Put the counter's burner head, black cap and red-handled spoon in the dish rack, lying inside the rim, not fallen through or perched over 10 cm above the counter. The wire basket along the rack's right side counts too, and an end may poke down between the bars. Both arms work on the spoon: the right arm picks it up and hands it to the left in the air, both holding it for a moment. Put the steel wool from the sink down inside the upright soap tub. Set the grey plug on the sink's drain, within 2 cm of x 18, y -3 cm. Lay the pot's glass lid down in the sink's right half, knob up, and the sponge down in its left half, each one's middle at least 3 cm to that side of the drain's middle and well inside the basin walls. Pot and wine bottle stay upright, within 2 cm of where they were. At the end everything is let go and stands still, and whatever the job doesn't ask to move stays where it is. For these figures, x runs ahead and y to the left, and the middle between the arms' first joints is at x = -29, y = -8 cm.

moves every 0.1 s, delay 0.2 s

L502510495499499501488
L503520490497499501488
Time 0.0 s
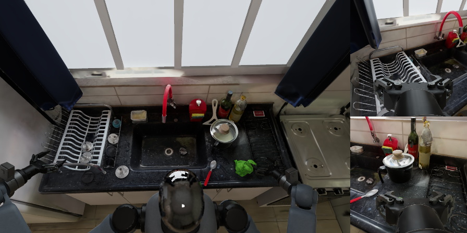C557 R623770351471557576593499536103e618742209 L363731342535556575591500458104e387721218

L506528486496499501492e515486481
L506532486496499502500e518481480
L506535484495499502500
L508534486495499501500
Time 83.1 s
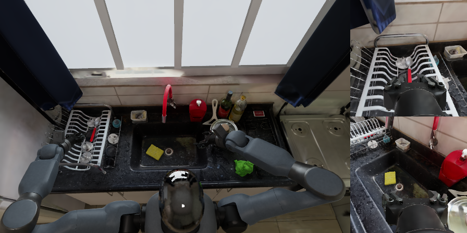C557 R540763382451576543566500575085e633670288 L367766391507568573600501490032e383674258

R588491531501508499500e502497476
R585492521500507499500e502499478
R572495512500506499500e502500482
R547497506500504499500e501501489
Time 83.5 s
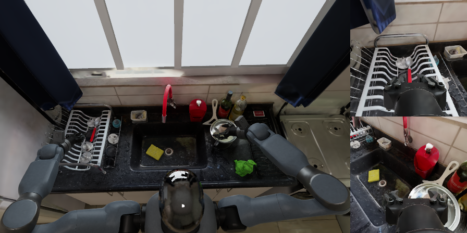C557 R576760394456576548573499569085e634668279 L367766391507568573600501490032e383674258

R520498502e501501495
R504498501
hold
hold
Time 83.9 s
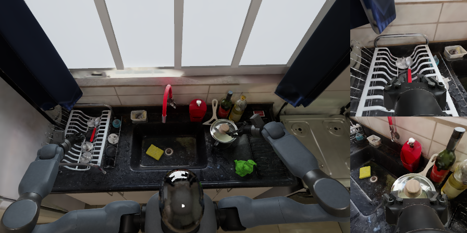C557 R587759395458576549575499566085e634668276 L367766391507568573600501490032e383674258

hold
R497505503
R495509506
R494512507
R494511508
R493512508
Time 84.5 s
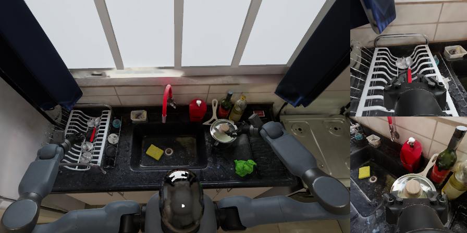C557 R586762397458576549575498566085e635669279 L367766391507568573600501490032e383674258

R493512508e498499514
R493512507e497499514
R495511507
R496508505
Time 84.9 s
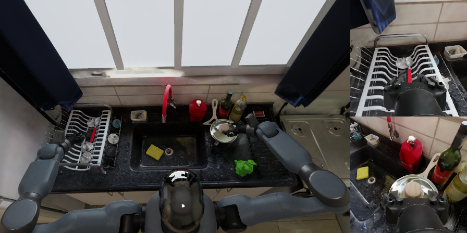C557 R583766400458576549575499566085e635670283 L367766391507568573600501490032e383674258

R497505504
R497505504
R499503503500500500460
R500501501500500500460
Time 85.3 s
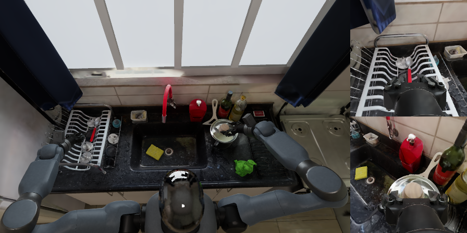C557 R582769402458576549575499566085e634671287 L367766391507568573600501490032e383674258

R500500500500500500460
R499500500500500500460
R499500500500500500460
R500500500500500500460
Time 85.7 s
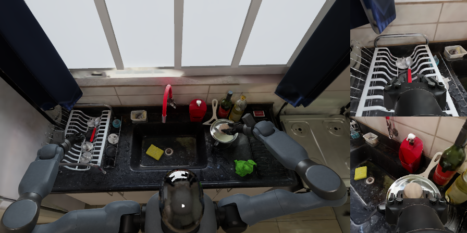C557 R582770402458576549575499566052e634671288 L367766391507568573600501490032e383674258

R500500500500500500460
R498492500
R496483501
R491469503
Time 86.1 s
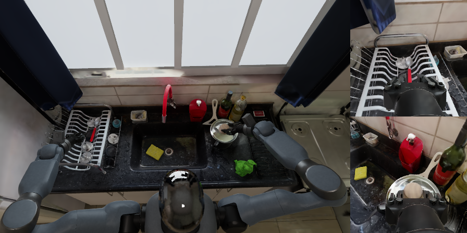C557 R582769402458577549575499566052e634670287 L367766391507568573600501490032e383674258

R488460504
R492472505
R498489504e495493499
Re497496500
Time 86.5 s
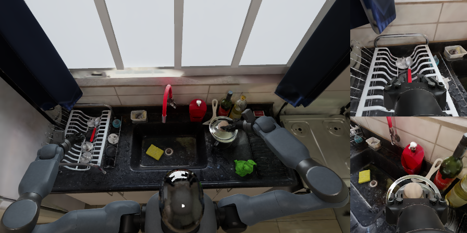C557 R578759402458577549575499566052e632667286 L367766391507568573600501490032e383674258

R501498501
R500498501
R500498501
R500498501
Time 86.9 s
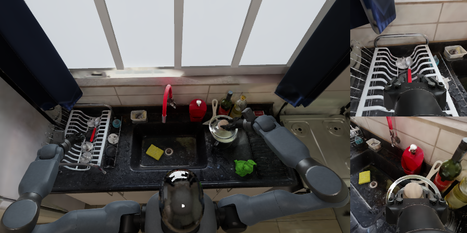C557 R578758403458577549575499566053e630665286 L367766391507568573600501490032e383674258

R500498501
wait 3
R488499502501499500490e494494505
R456501505503497499490e478480520
R416511501503493498490e457467539
R388530485501491499490e441466555
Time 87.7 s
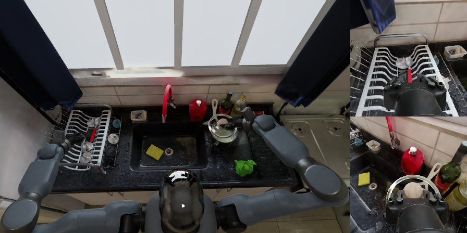C557 R574756405458575551575497566053e627663289 L367766391507568573600501490032e383674258

R385549468497492500490e434476560
R404556456493494500490e440488555
R441544462494496499490e459497537
R477521481497498499490e483500515
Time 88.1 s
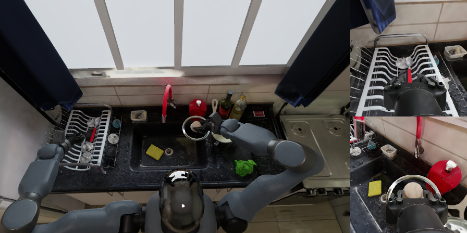C557 R532767401453574548569497572053e607651307 L367766391507568573600501490032e383674258

R496506495
hold
hold
hold
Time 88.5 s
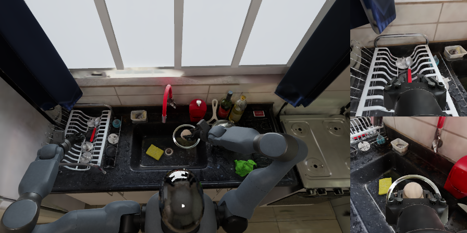C557 R522775394453576544567499574053e597651316 L367766391507568573600501490032e383674258

R501508501e497502506
R502525505e488508520
R504549508500501499490e478517538
R505569506499502498490e470529550
R504579499e465538555
R502580491e463545552
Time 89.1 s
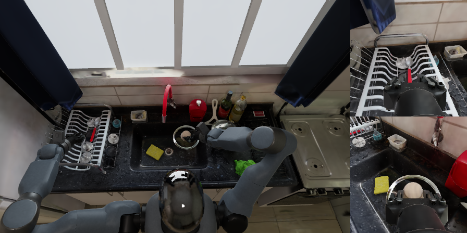C557 R522792398453576546569498573053e590658329 L367766391507568573600501490032e383674258

R500574485499499499490e466547545
R498559483499498500490e473542533
R498537487e484528519
R500515495e494511507
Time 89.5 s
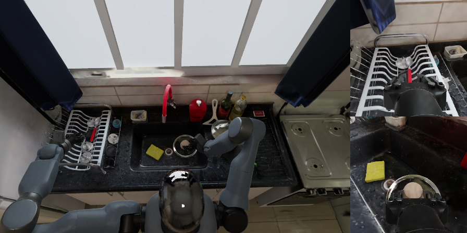C557 R522818394453576545568498573053e579672345 L367766391507568573600501490032e383674258

R500503499
hold
hold
hold
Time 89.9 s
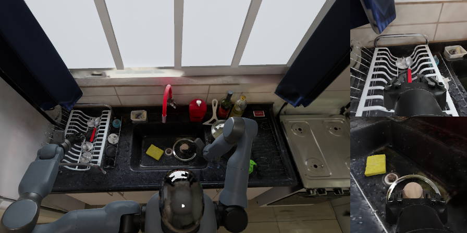C557 R521824392453576545568499574053e576678350 L367766391507568573600501490032e383674258

R501503500
R501506500
R500505500500500500528e514508501
R500502499500500500528e515505500
R501501499499500500524
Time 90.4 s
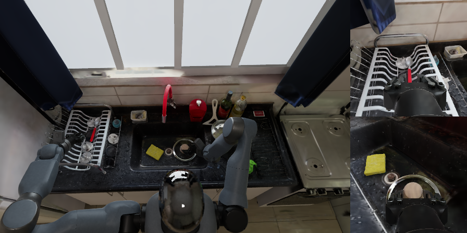C557 R521825392453576545567498574054e576679350 L367766391507568573600501490032e383674258

R500502498499500500508
R501501499
R501501499
R501501498
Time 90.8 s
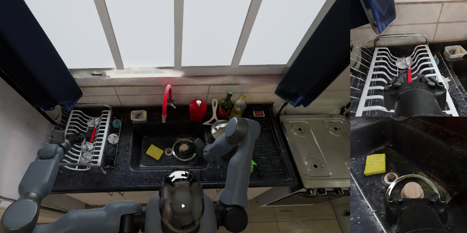C557 R521825392453576545567499574079e580679349 L367766391507568573600501490032e383674258

hold
R503490497
R505478495
R509462491e526469475
R513453486e532462466
R516449481
R518451477
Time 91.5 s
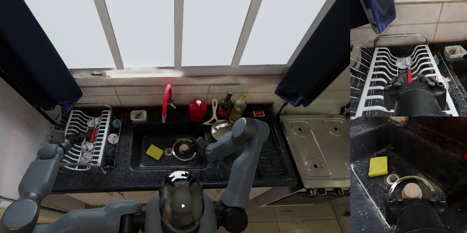C557 R524815389453576544568499574079e585671342 L367766391507568573600501490032e383674258

R520454475
R519455476
R514464481
R510474486
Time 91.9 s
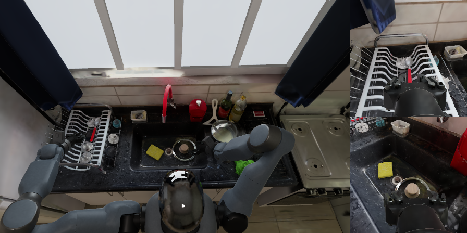C557 R532795380453576544568499574079e594655324 L367766391507568573600501490032e383674258

R505487493
R502496498
hold
hold
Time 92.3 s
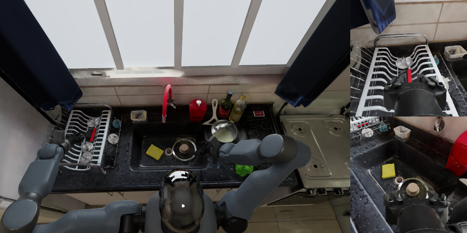C557 R535786376453576545568499574079e597648312 L367766391507568573600501490032e383674258

hold
hold
hold
hold
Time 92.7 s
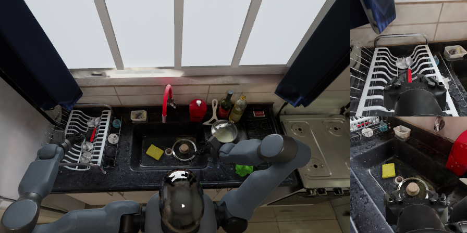C557 R536787376453576544568499574079e597648312 L367766391507568573600501490032e383674258

hold
hold
hold
hold
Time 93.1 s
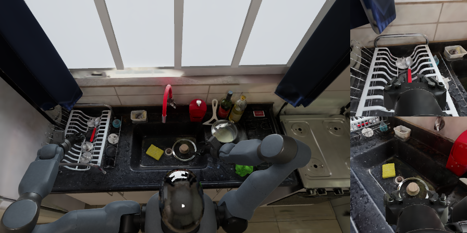C557 R536787376453576544568499574079e597648312 L367766391507568573600501490032e383674258

hold
hold
hold
hold
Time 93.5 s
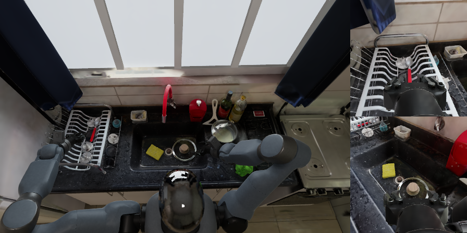C557 R536787376453576544568499574079e597648312 L367766391507568573600501490032e383674258

done
